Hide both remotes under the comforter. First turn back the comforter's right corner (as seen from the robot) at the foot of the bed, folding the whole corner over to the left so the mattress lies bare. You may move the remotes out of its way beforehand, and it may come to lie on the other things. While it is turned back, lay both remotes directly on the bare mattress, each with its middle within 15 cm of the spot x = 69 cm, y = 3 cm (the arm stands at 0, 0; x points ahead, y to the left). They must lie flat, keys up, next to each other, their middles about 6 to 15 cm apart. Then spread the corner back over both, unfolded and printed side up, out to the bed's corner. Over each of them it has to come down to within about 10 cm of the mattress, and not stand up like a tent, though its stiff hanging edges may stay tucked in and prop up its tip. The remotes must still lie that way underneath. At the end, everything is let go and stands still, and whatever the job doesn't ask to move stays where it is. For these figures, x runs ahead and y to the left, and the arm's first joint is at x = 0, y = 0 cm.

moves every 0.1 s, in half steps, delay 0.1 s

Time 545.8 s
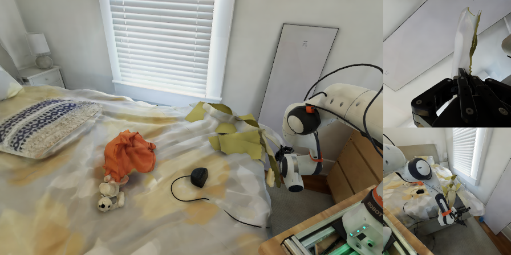C534 R649702501516504599438578507005e614585405

R493534504494504513495
R493534504492504514495
R493534504492506514495
R493534504492506514495
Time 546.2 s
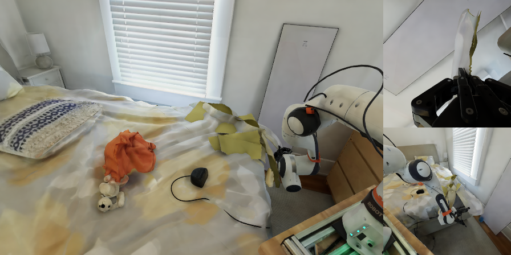C534 R647704502517505598433574507005e614587405

R497530502494504513495
R501526502495504508495
R504522500494502506495
R506520499496502505495
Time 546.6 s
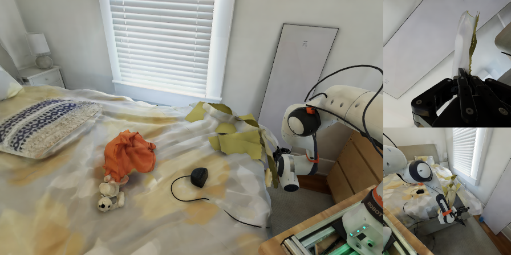C534 R646706503517507598431572507005e615587405

R505520497496502505495
R505520497495502503495
R505518497495502503495
R505512497
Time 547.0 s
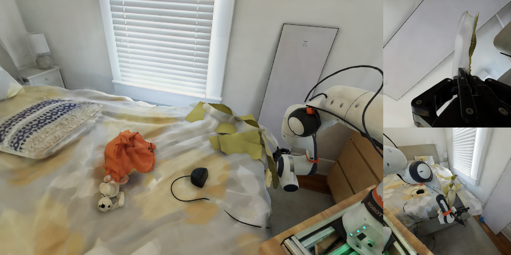C534 R646707503518508598430571507005e615588405

R506508499
R505506497
R503504498
R502502496
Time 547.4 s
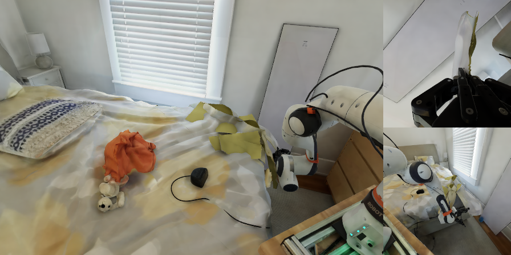C534 R646708503518509598429570507005e616588405

R502502496
R502502496
R502502496
R502502496
R502500496
R501500497
R501500497
R501500497
R504490495500500496495
R507478493502500492495
R512468493503498489495
R514456492503498486495
R515448490505498485495
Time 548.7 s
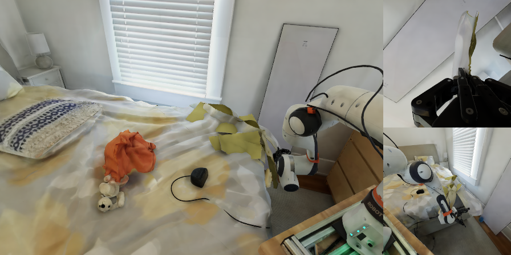C534 R647707503518509598430571507005e616588406

R513444490505498485495
R510440489505498485495
R506438491507498484495
R504434491506498482495
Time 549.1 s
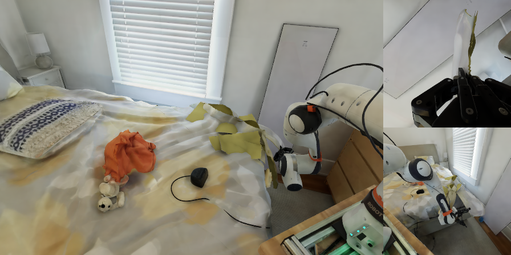C534 R650704502518507598434575507005e615585406

R502432492506498482495
R501430490506498482495
R498428489506498482495
R498426489506498480495
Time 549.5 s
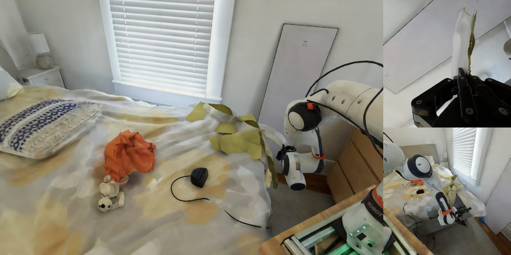C534 R652699500518506598439579506005e614582406

R498426489506498480495
R498426489506498480495
R498426489506498480495
R495426489506498480495
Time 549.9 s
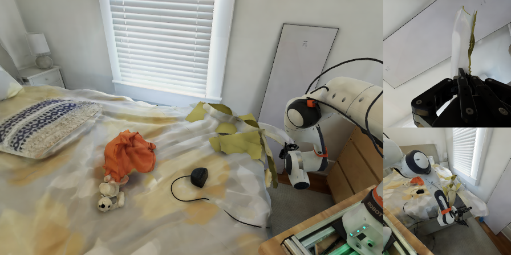C534 R654694499517504598446584506005e612578406

R495426489506498480495
R495424492506498480495
R495424492506498480495e455464485
R495422492508498479495e454464484
